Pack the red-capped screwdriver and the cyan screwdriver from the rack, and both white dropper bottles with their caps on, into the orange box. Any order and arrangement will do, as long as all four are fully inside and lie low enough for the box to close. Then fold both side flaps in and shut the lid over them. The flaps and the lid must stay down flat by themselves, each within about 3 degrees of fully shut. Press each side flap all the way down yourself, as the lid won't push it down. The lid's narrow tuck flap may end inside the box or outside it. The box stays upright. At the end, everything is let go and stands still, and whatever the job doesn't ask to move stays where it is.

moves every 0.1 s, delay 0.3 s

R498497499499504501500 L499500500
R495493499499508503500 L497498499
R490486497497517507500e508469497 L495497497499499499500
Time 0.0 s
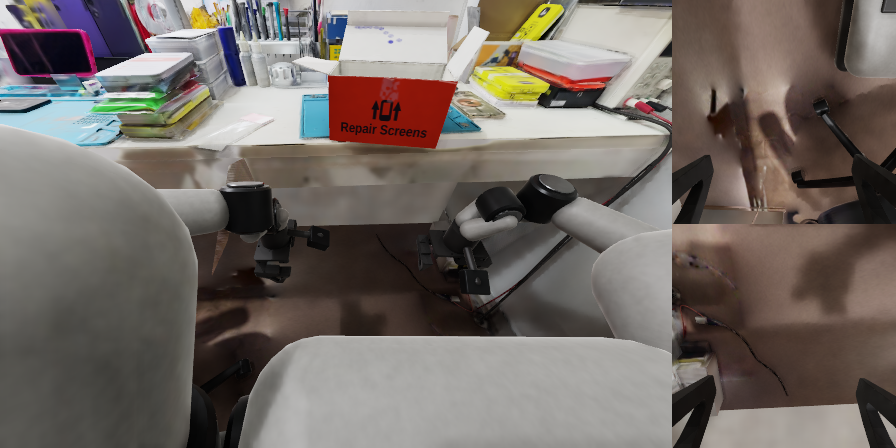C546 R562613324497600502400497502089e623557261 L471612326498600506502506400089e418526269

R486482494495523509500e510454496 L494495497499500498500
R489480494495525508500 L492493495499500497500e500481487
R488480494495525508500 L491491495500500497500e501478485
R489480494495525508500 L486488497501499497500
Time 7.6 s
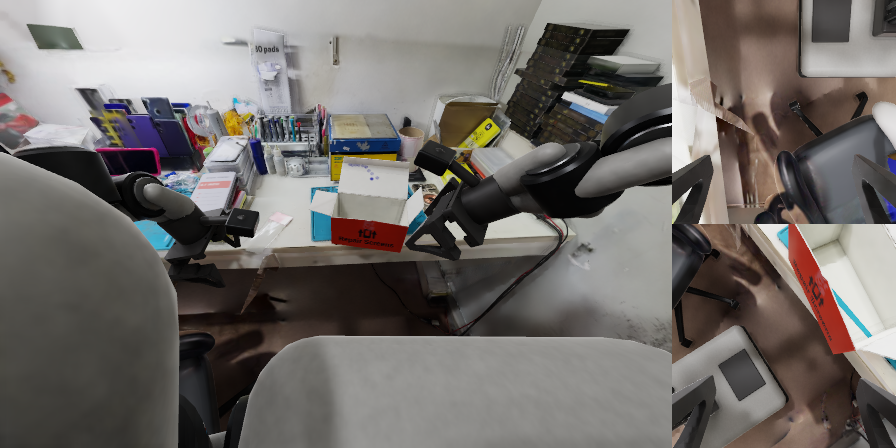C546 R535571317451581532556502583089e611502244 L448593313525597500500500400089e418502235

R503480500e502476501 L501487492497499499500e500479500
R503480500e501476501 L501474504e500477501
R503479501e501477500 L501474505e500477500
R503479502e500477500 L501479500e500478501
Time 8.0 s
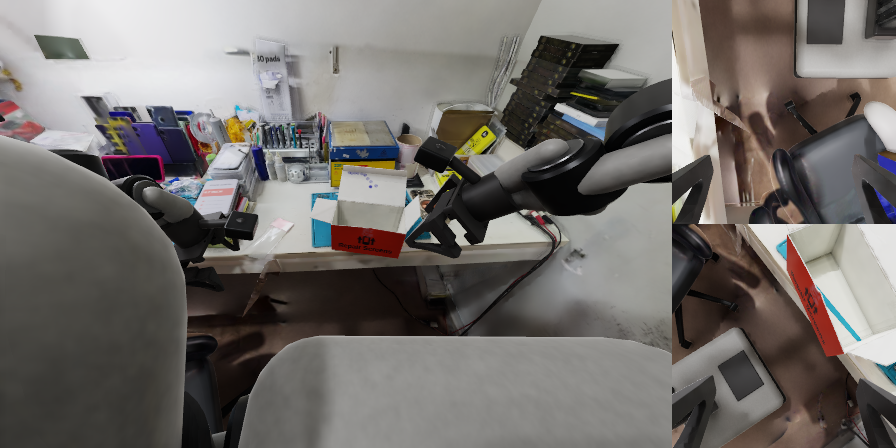C547 R535567317451581532556501583089e611498244 L448591311525597498501498400089e418498234

R503480501e500478500 L501480499e500478501
R503478502e500478499 L500480500e500478500
R503480501e501477500 L499485495e500479500
R502480501e502476502 L500488492e499480500
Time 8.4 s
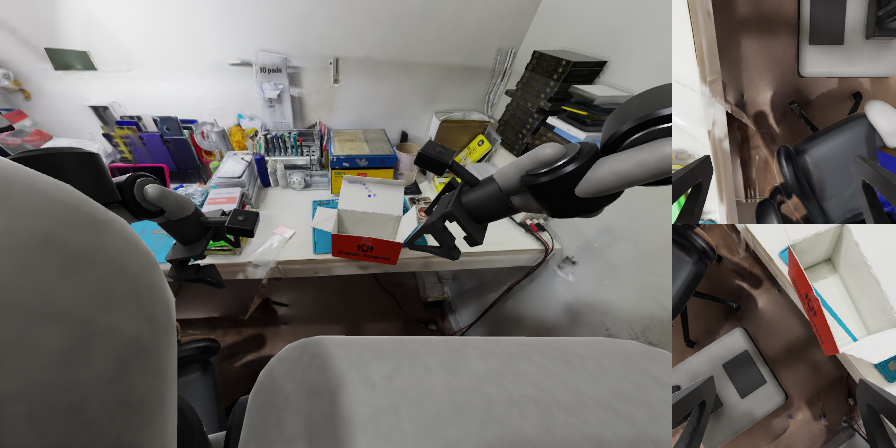C546 R536574318451581532556501583089e613505244 L450595313525597500499500400089e419505235

R503487500e501484501 L501482504e500485500
R503494501e501492500 L500489505e500492500
R503499502e501497500 Le500497501
R503500502e500498500 L501502499e500499501
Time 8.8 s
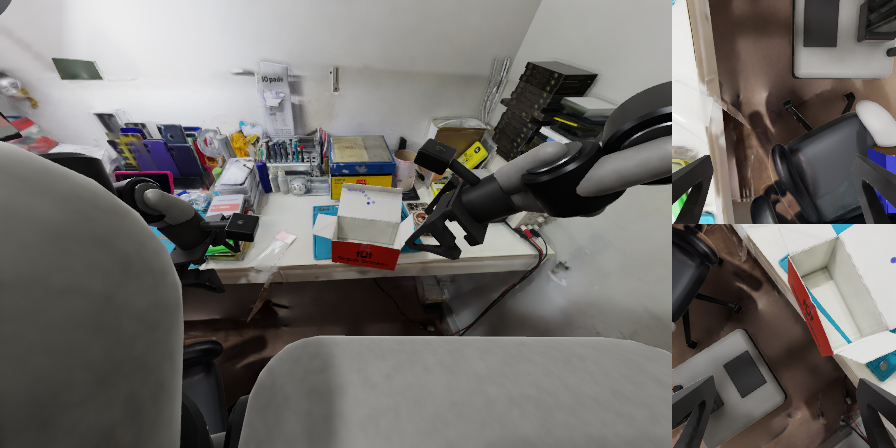C546 R537571318451581532557501582089e613502244 L450594313525597499500499400089e419503236

R503500502e500499499 L501502499e500499501
R503499501
R502500501
hold
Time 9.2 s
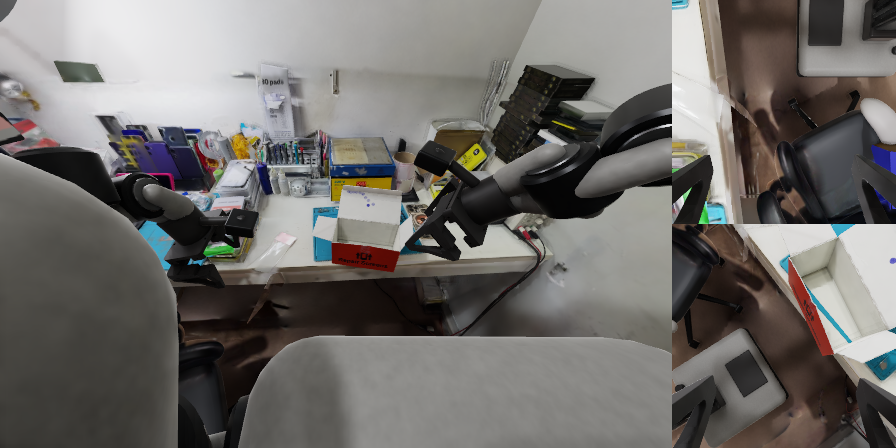C546 R537572317451581532556501583089e613502244 L450593312525597500500500400089e420502234

hold
hold
hold
hold
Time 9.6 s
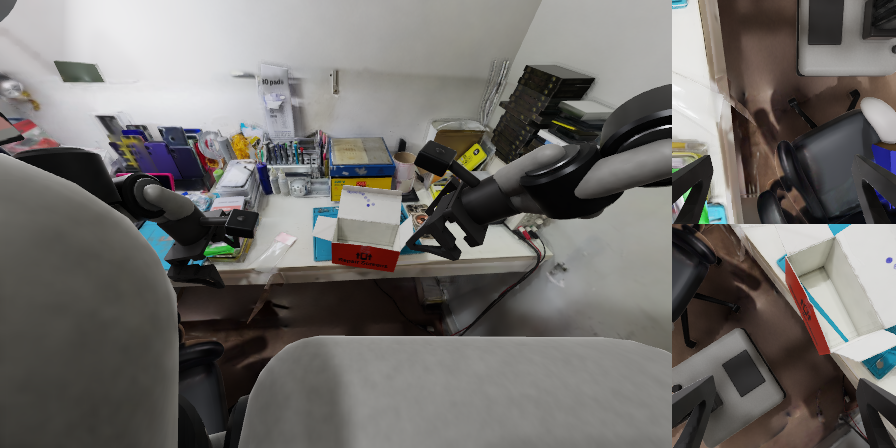C546 R537572317452582533557500582089e613502244 L450593312524597500500500400089e419502234

B505501501
B510503501
B514504502
B517506502
B518506502
B518507502
B519507503
B519507503
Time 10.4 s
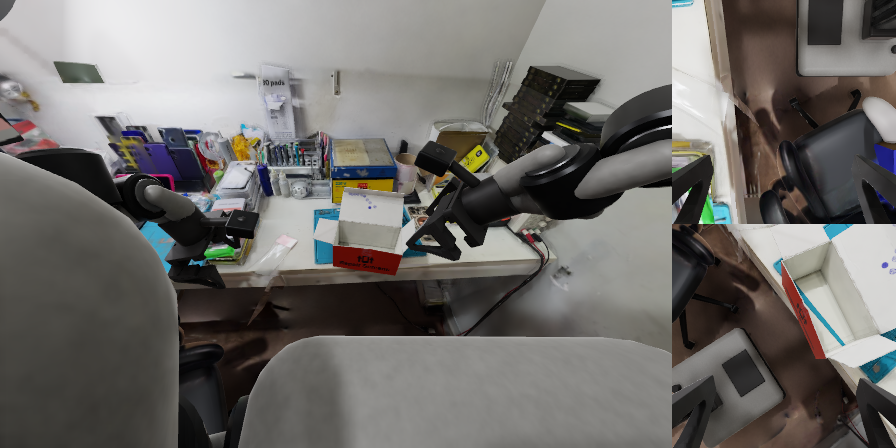C546 R532576318452582533557500582089e608506245 L445597313524597499499499400089e414506236

B519507502
B518506502
B518506502
B518506502
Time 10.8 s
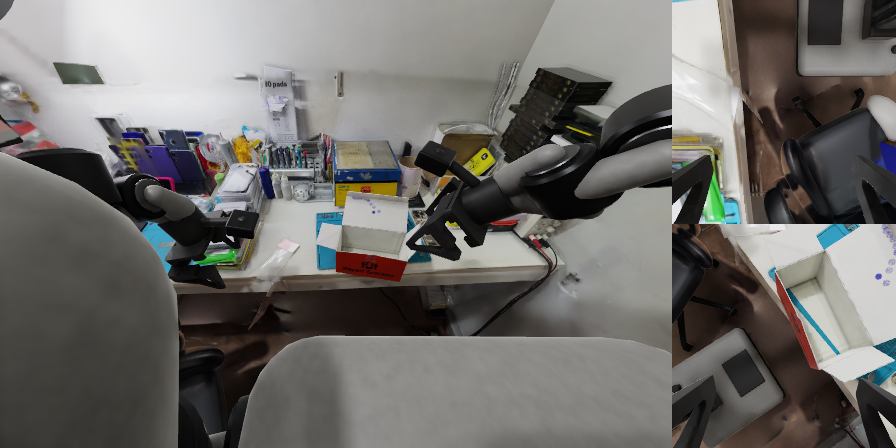C546 R535574316453582533557500582089e610504242 L447596312524597499499499400089e416504234

B518506503
B518507503
B518507502
B518507502
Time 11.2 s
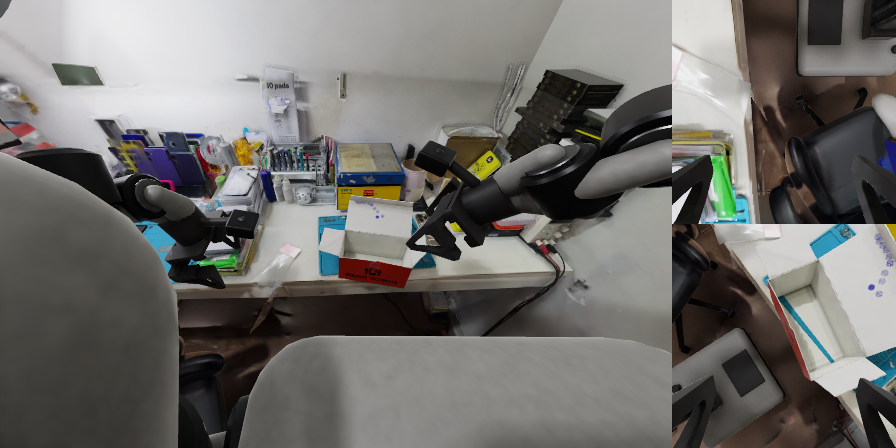C546 R535571315452582532556500583089e612501242 L448592310524597500500499400089e418501232

B518507502
B518506502
B518506503
B518506503
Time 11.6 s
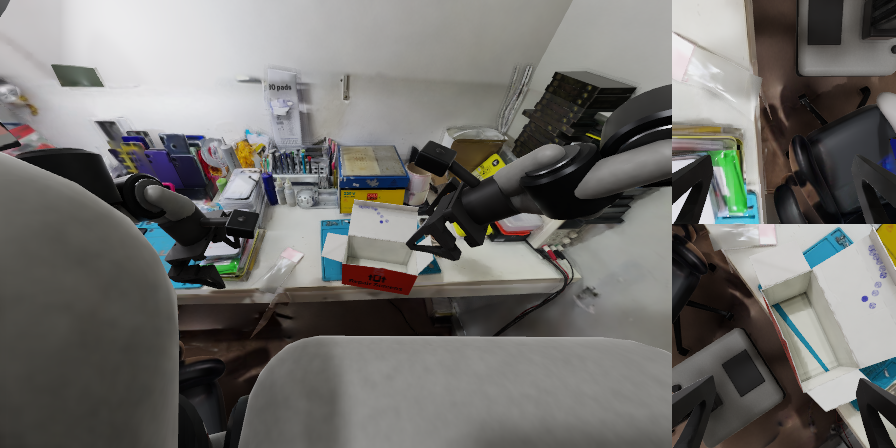C546 R536576319452582533557500582089e612506246 L449598314524597499499499400089e418506237

B518507502
B519507502
B519507502
B519507503
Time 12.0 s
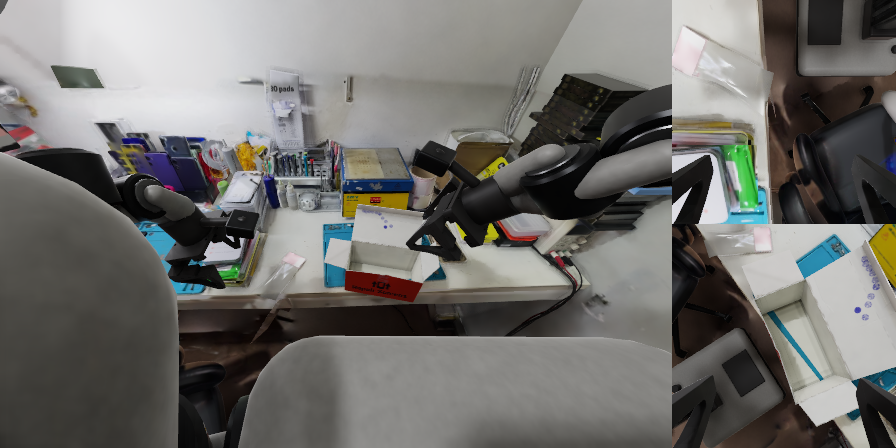C546 R537573319452582533557500582089e613503245 L450595314524597499499499400089e419504237

B518506503
B518506502
B518506502
B518507502
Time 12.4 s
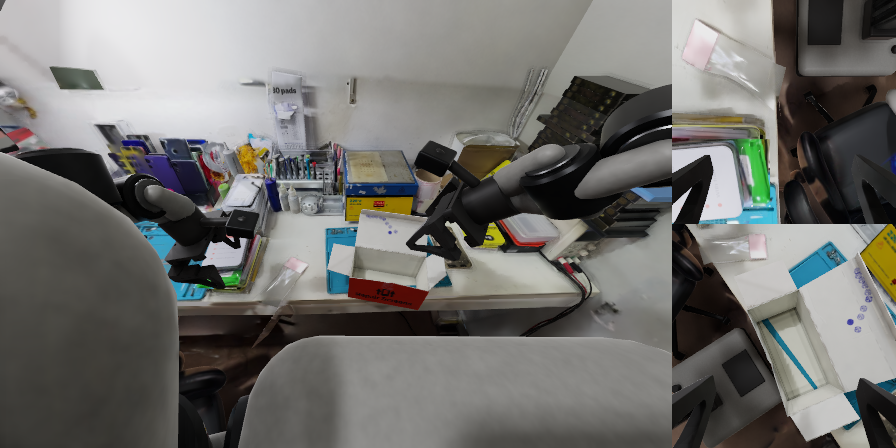C546 R533571316452582533557500582089e608500242 L445592312524597499499499400089e414501234

B518507502
B518507502
B514505502
B509503501
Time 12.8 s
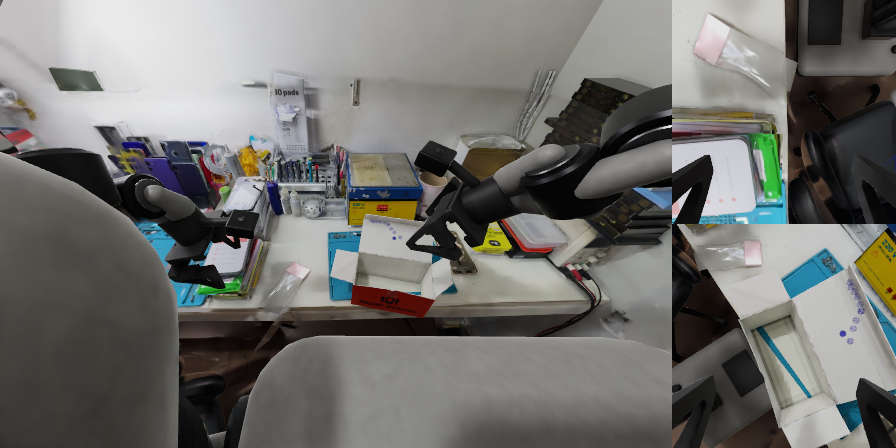C544 R536571320452582533557500582089e612501246 L449593315524597499499499400089e418502238

hold
hold
hold
hold
